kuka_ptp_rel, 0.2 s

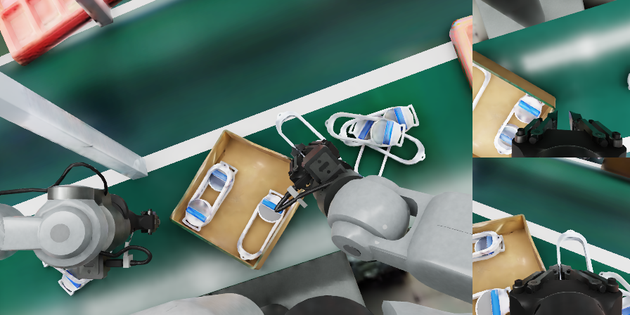R joints 49 -17 -130 140 61 -22 28, 319 -245 97, 63 19 -76, 40 -91 10, 5. L joints 146 61 -87 -131 28 0 67, 272 65 104, 13 -1 -99, 28 96 3, 20. Camera 70 -241 865, 33 14 -93, -28 -93 -23

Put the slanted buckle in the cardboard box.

R: PTP_REL {A1 3.06, A2 4.42, A3 -4.19, A4 0.27, A5 1.67, A6 1.71, A7 1.41}
R: GRIP(0.0)
L: PTP_REL {A1 -1.30, A2 -4.82, A3 0.43, A4 1.21, A5 -3.16, A6 -1.96, A7 -0.34}
L: GRIP(20.1)
